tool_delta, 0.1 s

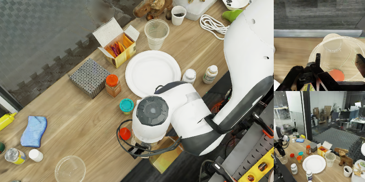R 30 900 212, 0 100 1, -71 1 -71, 58. Camera 989, 0 91 41, 100 0 0

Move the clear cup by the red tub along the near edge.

R502500502500501500500
